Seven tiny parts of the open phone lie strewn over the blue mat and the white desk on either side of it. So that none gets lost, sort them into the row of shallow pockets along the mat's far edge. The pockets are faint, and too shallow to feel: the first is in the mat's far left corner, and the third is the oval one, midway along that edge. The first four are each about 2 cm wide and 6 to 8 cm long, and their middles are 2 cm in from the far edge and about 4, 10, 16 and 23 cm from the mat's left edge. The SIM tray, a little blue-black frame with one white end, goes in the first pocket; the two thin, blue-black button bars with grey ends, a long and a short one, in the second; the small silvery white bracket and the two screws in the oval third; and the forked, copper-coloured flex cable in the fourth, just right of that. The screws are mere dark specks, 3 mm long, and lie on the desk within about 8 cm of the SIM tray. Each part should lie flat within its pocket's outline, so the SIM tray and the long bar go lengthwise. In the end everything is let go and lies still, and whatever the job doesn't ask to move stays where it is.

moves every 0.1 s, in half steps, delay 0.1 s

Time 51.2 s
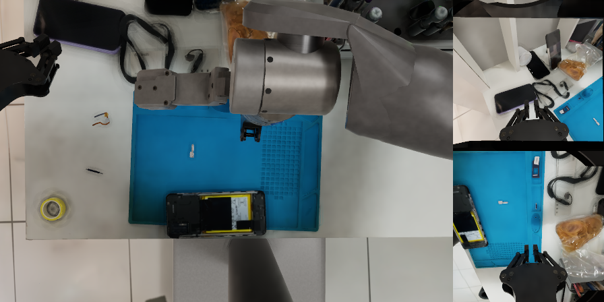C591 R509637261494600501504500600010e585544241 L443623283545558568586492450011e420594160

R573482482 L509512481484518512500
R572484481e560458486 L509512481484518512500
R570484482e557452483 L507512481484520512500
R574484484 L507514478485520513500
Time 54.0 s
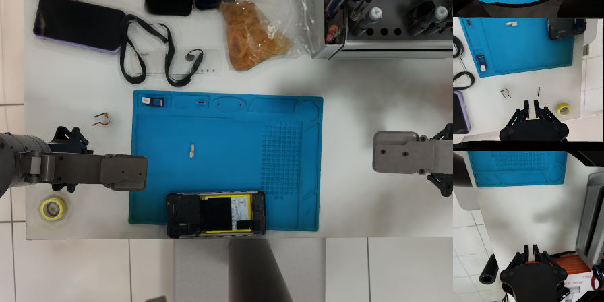C591 R570631244494600501504499600010e633524209 L446644243506600499488499401011e392557186

L497512481501514504500
L496510487501510504500e496482504
L496508487500508503500e495482507
L495504494500508503500
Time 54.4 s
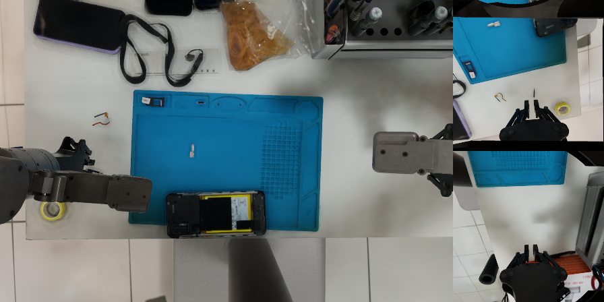C591 R570630244494600501504499600010e633524209 L445647240502600499479499402011e392555185

L496506493501508504500
L496506493503508503500
L499506490501508501500
L496504493
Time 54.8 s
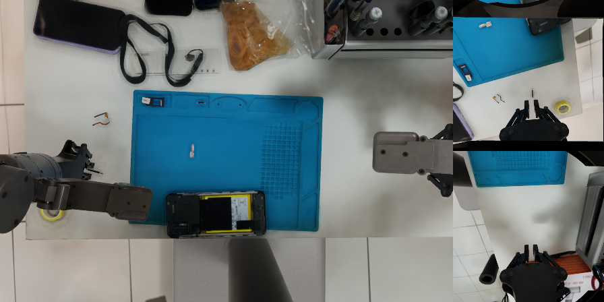C591 R570630244495600501504499600010e633525209 L444647239501600500474500403011e391554185

L499502496
hold
hold
L499512499
L497524497
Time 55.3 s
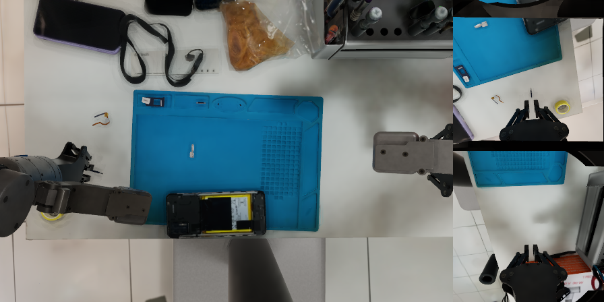C591 R570630244495600501504499600010e634525209 L444648239500600500473500404011e392554185

L500530497
L500530497
L501524499
L501518499
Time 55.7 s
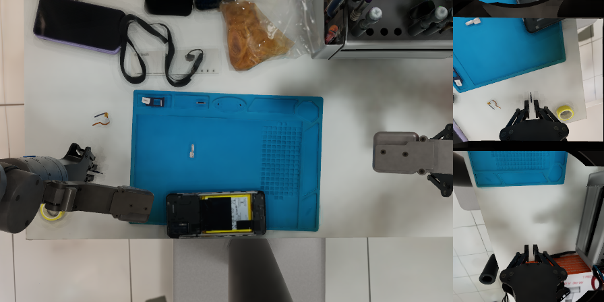C591 R570630244495600501504499600010e634525209 L443653238500600500473500404011e392556185

L503514500
L500512500
L500508500e502496511
L501506501e501494513
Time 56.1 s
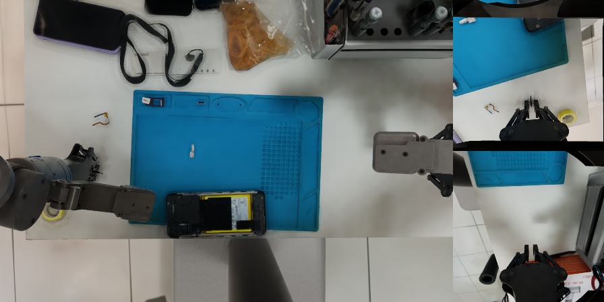C591 R570630244495600501504499600010e634525209 L443656238500600500473500404011e392557186

L501506501499498501495
L501508501500498500495
L501506501
hold
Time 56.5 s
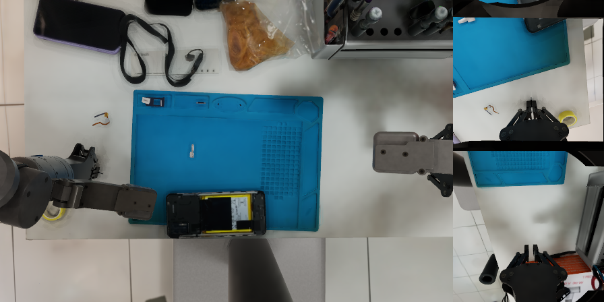C591 R570630244495600501504499600010e634525209 L444656238500600500473500404002e393556187

L500490500
L500480500
L500468503
L500462506
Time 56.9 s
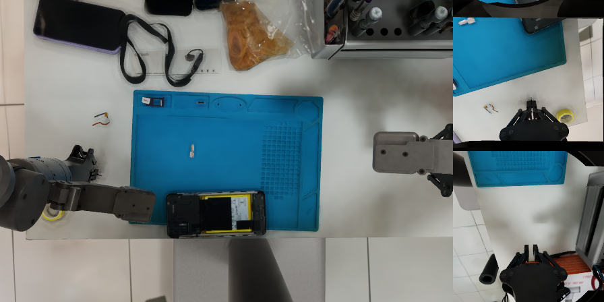C591 R570630244495600501504499600010e634525209 L444654238500600499473499404002e392555187

L500474506
L501488504
L501496501
L500498503
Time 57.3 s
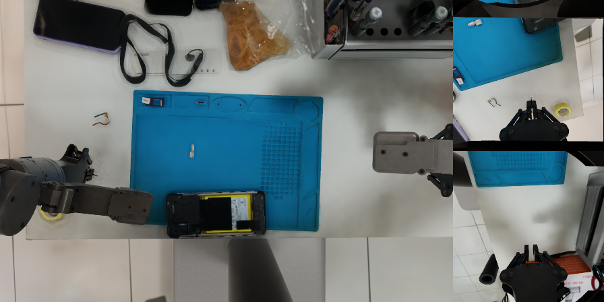C591 R570630244495600501504499600010e634525209 L443651238500600500473500404002e391553186

L500498503
L501498504
L501498504
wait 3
L512490508
L523478517500496500500
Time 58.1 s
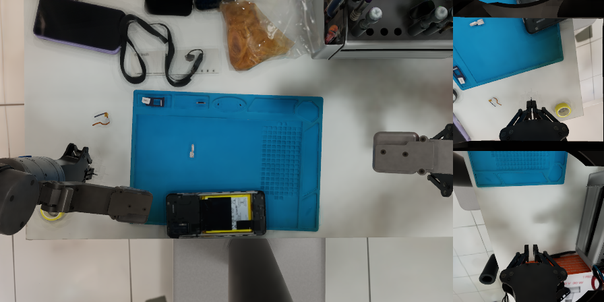C591 R570630244495600501504499600010e634525209 L444650238500600499474499404002e392555188

L542476535500494500500
L556480544500492500500
L556484544501492499500
L554488545503492500500e528510561
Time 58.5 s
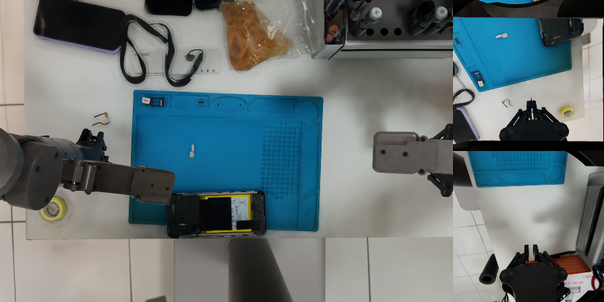C591 R570630244495600501504499600010e634525209 L454646245500600498479498402002e396559196

L556494547503492500500e533504570
L556494547503494500500
L554500545500494500500
L559504544500492500500
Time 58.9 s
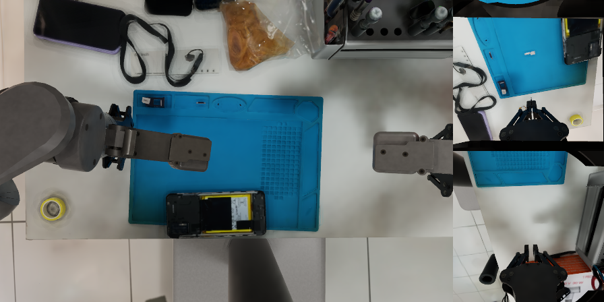C591 R570630244495600501504499600010e634525209 L463645253500600499485499401002e402561206

L555506542501492501500e547500560
L553512541501494501500e548496559
L547516543501494501500
L545516535500494500500
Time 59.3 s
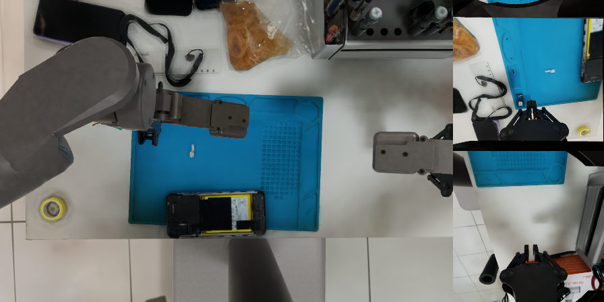C591 R570630244495600501504499600010e634525209 L474646261500600500490500400002e411563217

L531512523500494500500
L520516517e523490525
L515522513500496500500e519486524
L506522513
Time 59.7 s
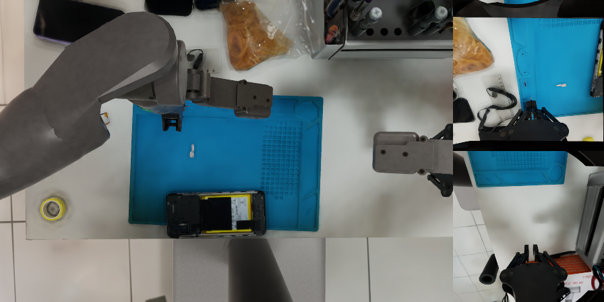C591 R570630244495600501504499600010e634525209 L481650265501600499494499400002e418564223

L507518507
L506514503500498500500
L501516499
L500516497e505490509
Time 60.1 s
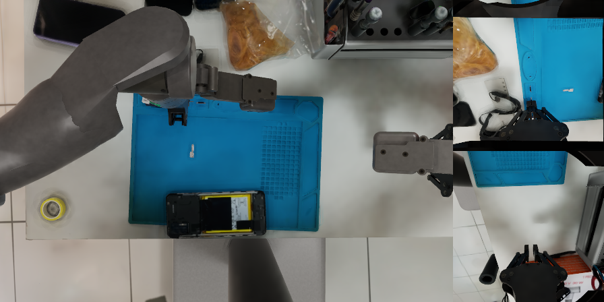C591 R570630244495600501504499600010e634525209 L482652267500600500496500400002e420564225

L502512496e504486510
L497506503
L499506501
L500506500
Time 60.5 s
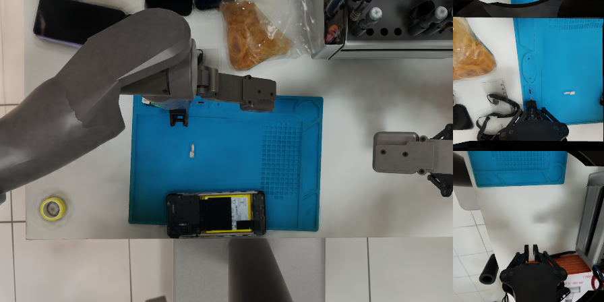C591 R570630244495600501504499600010e634525209 L482654267500600500496500400002e421563226

L500506497
L500502497499502501508
L500498497499502501508e501488507
L500498500500500500507
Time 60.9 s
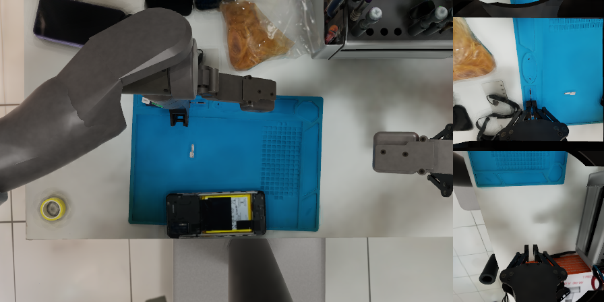C591 R570630244495600501504499600010e634525209 L482654267500600499496499400008e421562226

hold
hold
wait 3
L499492499
L499484499
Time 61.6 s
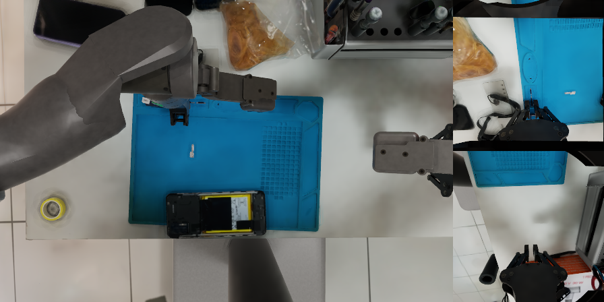C591 R570630244495600501504499600010e634525209 L482654267500600499496499400010e420561226

L475464496500492500517
L448448490501482501517
L431458492503478500512
L432476491501478499500
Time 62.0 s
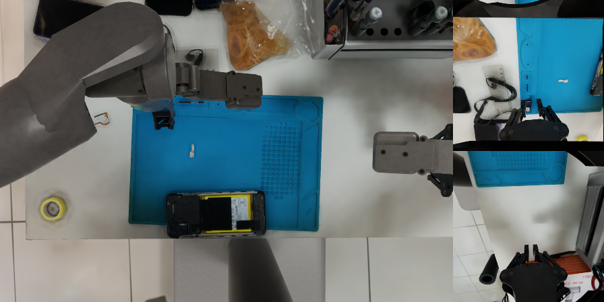C591 R570630244495600501504499600010e634525209 L474646265500600500506500400026e414557222

L428488487500476500500
L452492489500484500500
L452500489501486499500e470486470
L450506489501484499500e470488467
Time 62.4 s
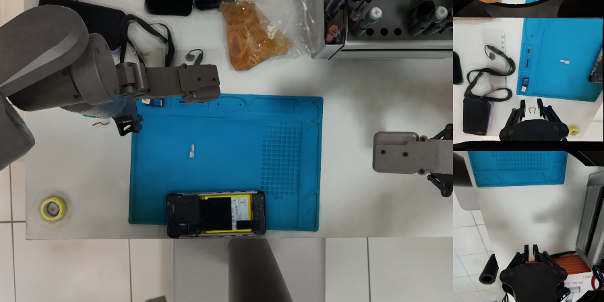C591 R570630244495600501504499600010e634525209 L464645263500600500518500402026e406555215

L441506491501482501500
L457506491500486500500
L466504493500490500500
L476508495500492500500
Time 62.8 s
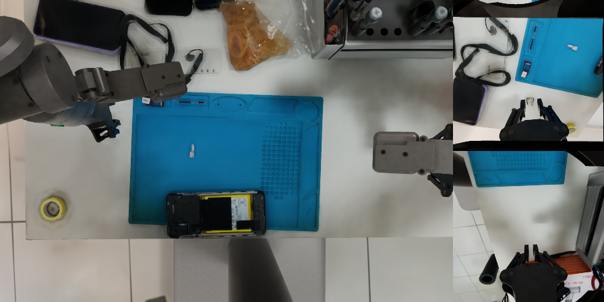C591 R570630244495600501504499600010e634525209 L454646261500600500528500404026e402554210

L483512496500492500500
L486514496499494499500
L487512498500494500500
L487510498
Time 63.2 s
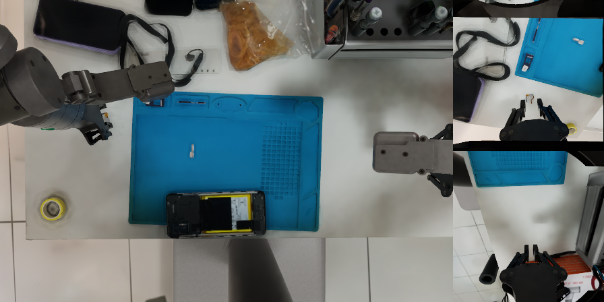C591 R570630244495600501504499600010e634525209 L450648261500600500533500405026e400555207

L489510497500494500500
L489510499
L492506500
L497502500
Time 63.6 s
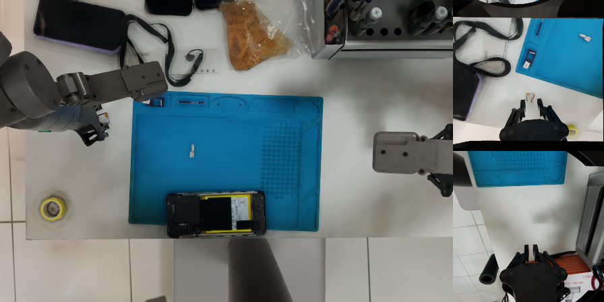C591 R570630244495600501504499600010e634525209 L448650260500600500535500407026e400556206

hold
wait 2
L500510500
L500520500
L500524500
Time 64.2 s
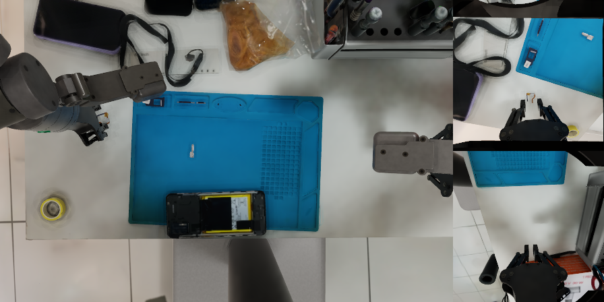C591 R570630244495600501504499600010e634525209 L448651260500600501536501407026e400556206

L501520499
L500514500
L503512500
L501508501
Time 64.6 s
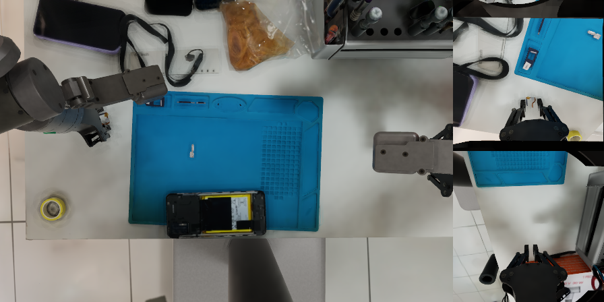C591 R570630244495600501504499600010e634525209 L447655260500600500536500407026e400558206

L503504500
L501504499500498500490
L501506499500498500490
L500504500500500500492
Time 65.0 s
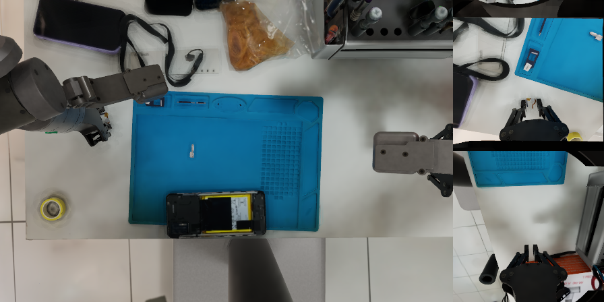C591 R570630244495600501504499600010e634525209 L448655260500600500536500407022e400558206

hold
L500494500
L500484500e497482506
L499470501500500500506e494474505
L497462506
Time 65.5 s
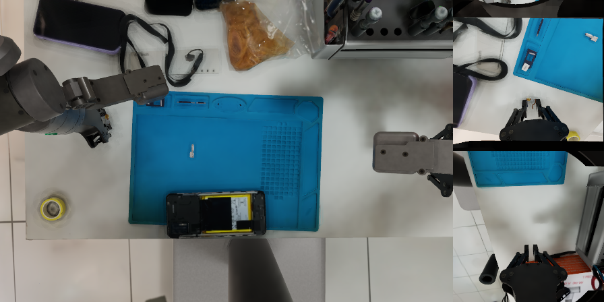C591 R570630244495600501504499600010e634525209 L448654259501600500536500407020e400557206

L498474504
L500490503
hold
hold
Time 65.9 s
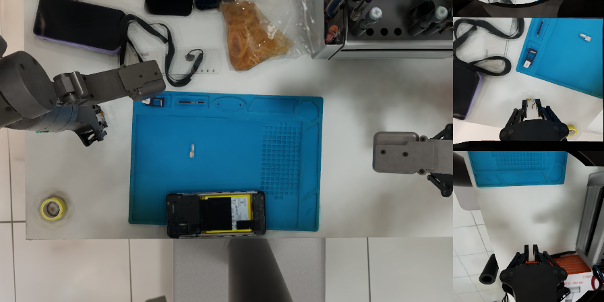C591 R570630244495600501504499600010e634525209 L448650260500600500537500407020e399554206

L512492492500502500500
L528484483500504500500
L552482486500506500500
L570484491500508500500
L575484494501508499500
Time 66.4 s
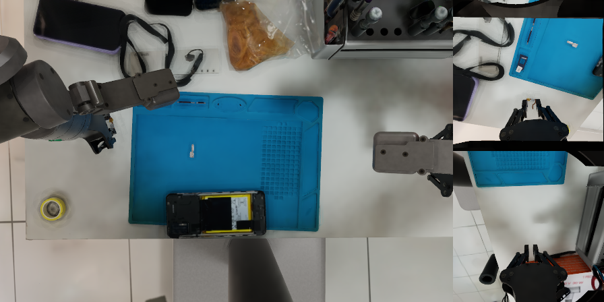C591 R570630244495600501504499600010e634525209 L456647257499600499534500406020e402553210

L575488499501508499500
L568488509503508503500
L567490512501508501500
L567492515503510503500
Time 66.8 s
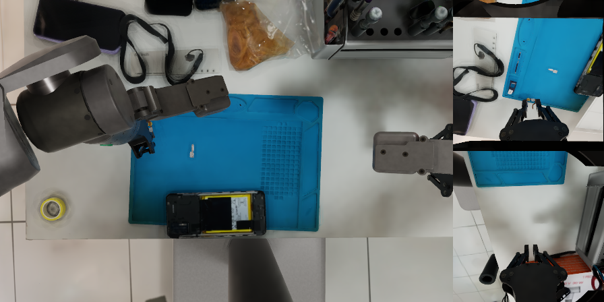C591 R570630244495600501504499600010e634525209 L470645256501600499530499405020e408549220

L572496513501508501500
L572498513501508501500
L570500515501508501500
L573500515501508501500
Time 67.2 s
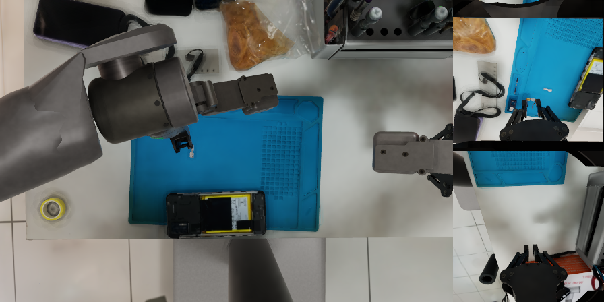C591 R570630244495600501504499600010e634525209 L484645258500600499525499403020e419546230

L571500516501506499500
L571504516501506499500
L573506515500506500500e572492532
L575508511500508500500e578486532
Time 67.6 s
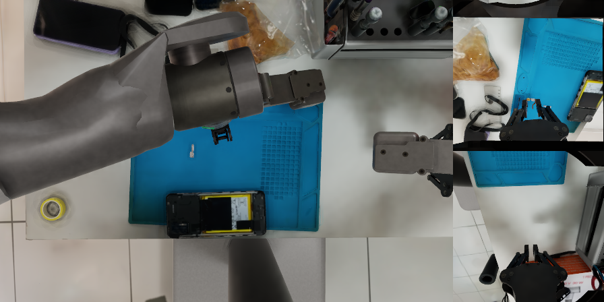C591 R570630244495600501504499600010e634525209 L498645260500600499521499402020e432546237

L570508520501508501500
L563512519501506501500
L557512516503506500500
L543512509e556482511
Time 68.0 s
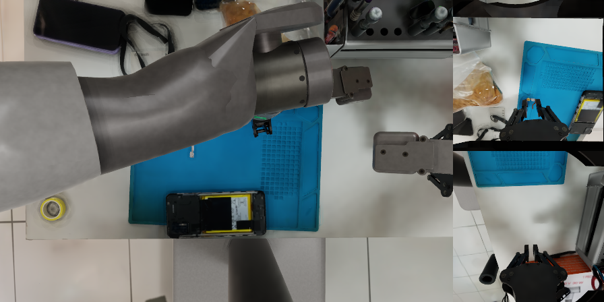C591 R570630244495600501504499600010e634525209 L513647264500600500516500401020e447544242

L532516506500504500500e552478510
L519516515
L517516509
L517514504
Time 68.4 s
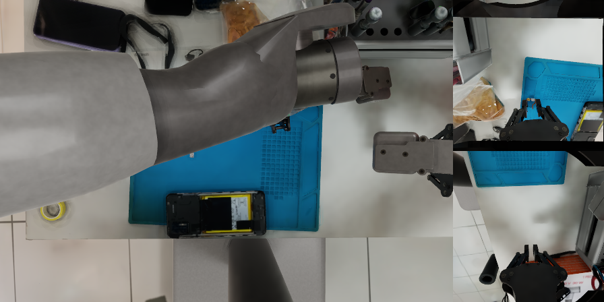C591 R570630244495600501504499600010e634525209 L518650265500600500514500401020e455542243

L514512501500502500500e528488501
L508514500e525486501
L501512507
L498510504
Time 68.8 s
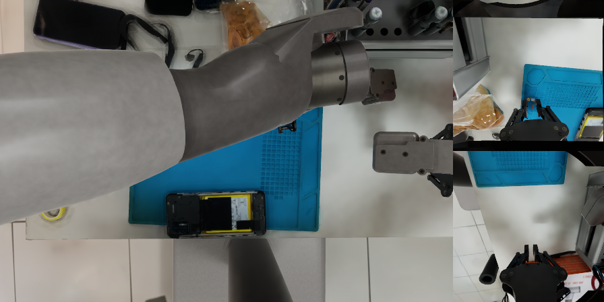C591 R570630244495600501504499600010e634525209 L520652265500600500513500401020e459542243

L501510499
L501510499
L501508499e511494501
L503506500e511490501
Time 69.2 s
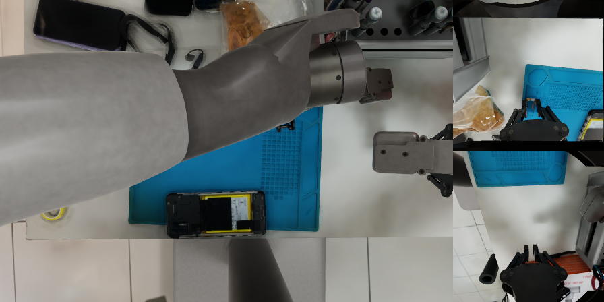C591 R570630244495600501504499600010e634525209 L520654265500600500514500401020e460542243

hold
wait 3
L501500501
L500498503500498500500
L500500503
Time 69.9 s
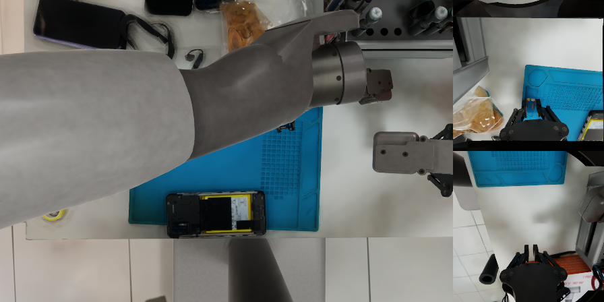C591 R570630244495600501504499600010e634525209 L520654265500600500514500401020e461541243

hold
hold
hold
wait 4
L501502499500500500514
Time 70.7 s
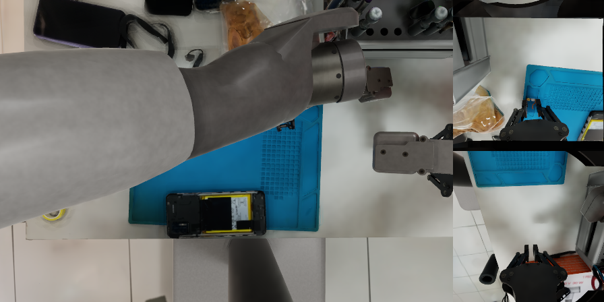C591 R570630244495600501504499600010e634525209 L520654266500600500514500401020e461541243

L501502499500500500508
L500502497500500500505
L502504493
L502504493
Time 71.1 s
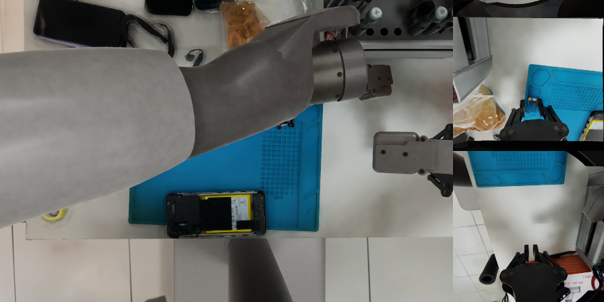C591 R570630244495600501504499600010e634525209 L520654266499600501515501401027e461541243

L502504493
L502504493
L502504493
L502504493
L502504493
L502504493
L502504493
L502504493
L502504493
L502504493
L502504493
L502504493
L502504493
L502504493
L502496493
L502488493
L491474481499492499500
L477464478499482499500
